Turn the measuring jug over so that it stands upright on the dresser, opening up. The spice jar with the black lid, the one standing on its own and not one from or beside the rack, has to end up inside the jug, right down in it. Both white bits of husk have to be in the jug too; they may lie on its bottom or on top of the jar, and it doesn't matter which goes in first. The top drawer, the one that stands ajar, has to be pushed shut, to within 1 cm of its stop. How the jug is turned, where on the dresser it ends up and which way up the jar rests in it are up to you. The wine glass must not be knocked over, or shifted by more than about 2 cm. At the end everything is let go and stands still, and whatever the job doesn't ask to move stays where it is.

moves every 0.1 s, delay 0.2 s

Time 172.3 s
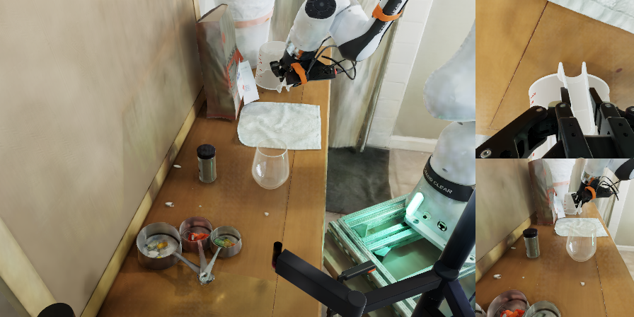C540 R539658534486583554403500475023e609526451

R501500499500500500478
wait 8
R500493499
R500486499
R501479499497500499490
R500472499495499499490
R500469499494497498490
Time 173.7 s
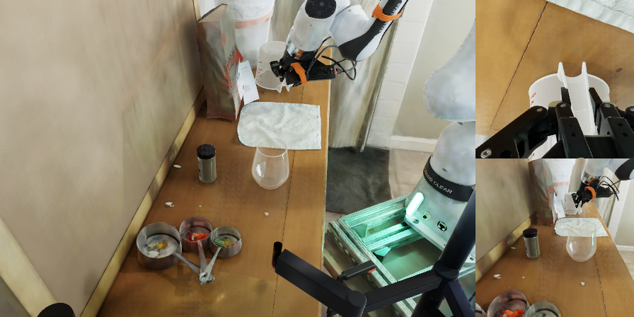C540 R539658534487583554403500476023e609526450

R500468499494497498490
R502470499493497498490
R503472499493498498490
R504473500492499497490
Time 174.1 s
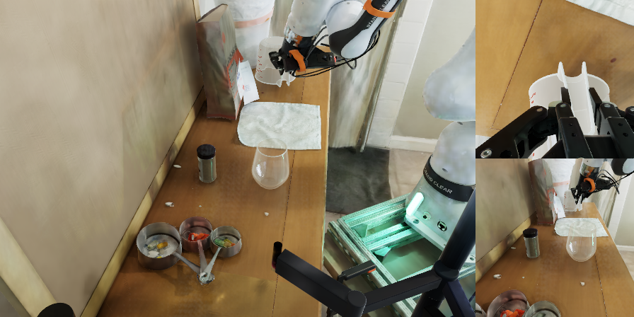C540 R538651534488587548403499477023e610524445

R505473501491499496490
R504472502487504495490
R503470504484508495490
R499469506482512497490
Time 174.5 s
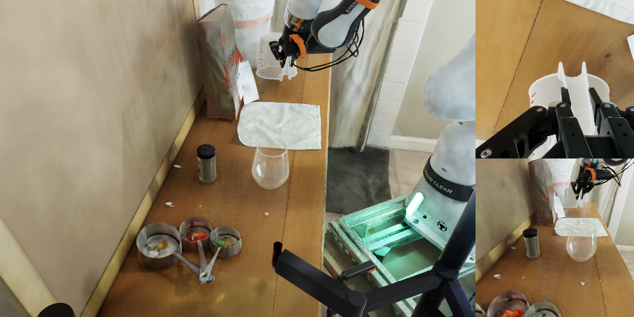C540 R539645533491592539402499479023e610522440

R495469508481514498490
R493471508481517500490
R491474508481518502490
R488479509482520504490
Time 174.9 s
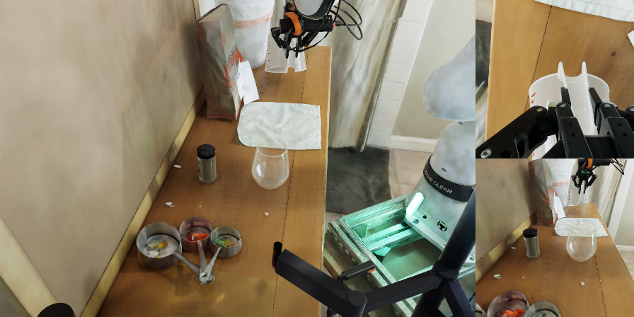C540 R542637534501597524400502495023e610522437

R488482510482522505490
R489485511483523506490
R489485512483524507490
R489486512484524508490
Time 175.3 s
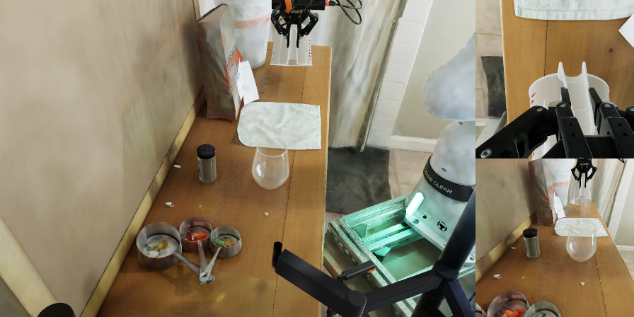C540 R542630534504600508401502516023e609523441

R488485511485525508490
R488486511485525509490
R488486510486525509490
R489486510486525510490
